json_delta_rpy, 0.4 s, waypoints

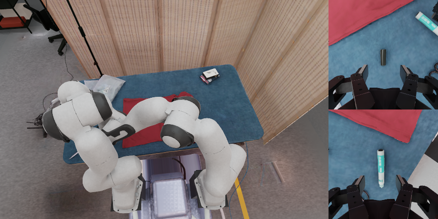R 272 374 101, -9 18 -98, -90 -43 0, 55. L 425 440 100, -9 -21 -97, -91 40 0, 57. Camera -161 23 1167, 51 -1 -86, -3 -100 -1

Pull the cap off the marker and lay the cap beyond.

{"right": {"position": {"x": 11.9, "y": -32.6, "z": 31.8}, "rotation": {"roll": 0.3, "pitch": 0.2, "yaw": 0.3}, "grip": 0.99}, "left": {"position": {"x": 2.6, "y": 29.8, "z": 45.5}, "rotation": {"roll": 9.8, "pitch": -4.0, "yaw": -0.4}, "grip": 0.99}}
